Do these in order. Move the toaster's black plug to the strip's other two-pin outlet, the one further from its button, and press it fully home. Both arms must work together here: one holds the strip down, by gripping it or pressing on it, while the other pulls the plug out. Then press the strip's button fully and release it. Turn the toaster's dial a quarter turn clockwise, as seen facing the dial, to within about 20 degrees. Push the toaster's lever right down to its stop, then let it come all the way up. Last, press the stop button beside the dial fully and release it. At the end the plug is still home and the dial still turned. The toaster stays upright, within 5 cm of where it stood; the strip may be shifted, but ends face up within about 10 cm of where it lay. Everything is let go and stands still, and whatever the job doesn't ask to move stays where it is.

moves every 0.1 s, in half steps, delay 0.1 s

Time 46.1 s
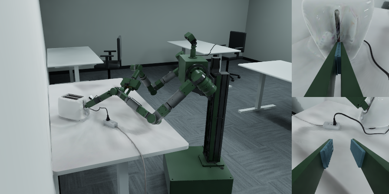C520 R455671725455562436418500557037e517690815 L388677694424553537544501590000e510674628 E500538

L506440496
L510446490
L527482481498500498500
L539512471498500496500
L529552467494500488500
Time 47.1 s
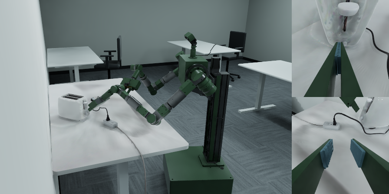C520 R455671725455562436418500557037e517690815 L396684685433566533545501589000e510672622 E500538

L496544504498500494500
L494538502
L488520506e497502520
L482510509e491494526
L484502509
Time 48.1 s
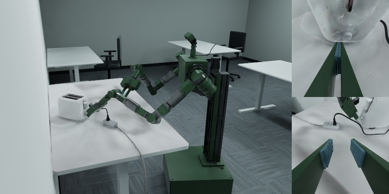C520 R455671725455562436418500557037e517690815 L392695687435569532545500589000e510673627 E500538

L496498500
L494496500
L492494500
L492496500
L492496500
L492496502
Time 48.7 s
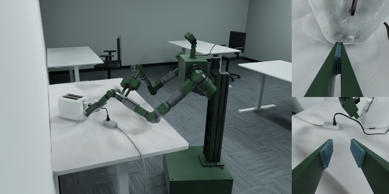C520 R455671725455562436418500557037e517690815 L391694686435569532545501589000e509671627 E500538

L492494502
L494496500
L494498502
L492498504
L496498504
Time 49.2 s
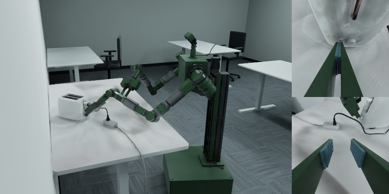C520 R455671725455562436418500557037e517690815 L389694687435569532545501589000e508670628 E500538

L496498502
L492498504
L494498504
L496498504
L500500500
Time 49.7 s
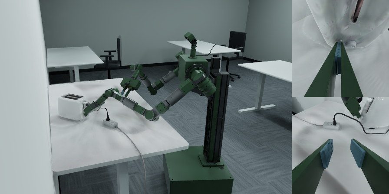C520 R455671725455562436418500557037e517690815 L387694687435569532545501590000e507669629 E500538

L500500500
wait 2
L516494489500500500514
L535488477500500500507
L537458467500500500517
L531426463500500500517
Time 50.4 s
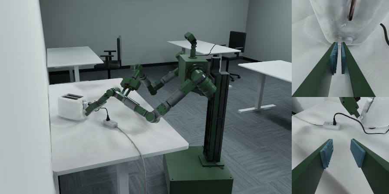C520 R455671725455562436418500557037e517690815 L392691685435569532545500589012e508670626 E500538

L523424469500500500521
L521438473500500500515
L517458481500500500510
L511472486500500500506
L504486494
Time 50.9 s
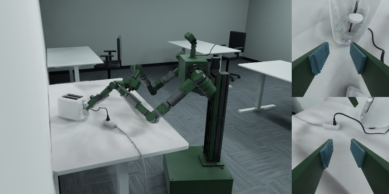C520 R455671725455562436418500557037e517690815 L398676679435569533545500589043e508667619 E500538

L500496498
hold
hold
hold
hold
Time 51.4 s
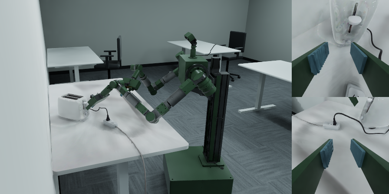C520 R455671725455562436418500557037e517690815 L398675678435569533545500589044e508667619 E500538

hold
hold
hold
hold
hold
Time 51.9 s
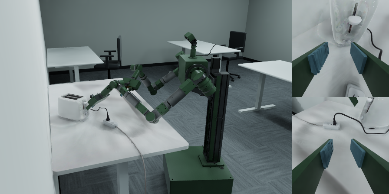C520 R455671725455562436418500557037e517690815 L398675678435569533545500589044e508667619 E500538

hold
hold
hold
hold
hold
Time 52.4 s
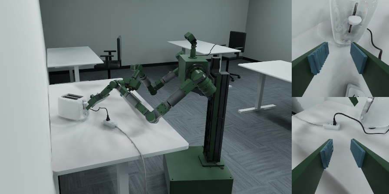C520 R455671725455562436418500557037e517690815 L398675678435569533545500589044e508667619 E500538

done
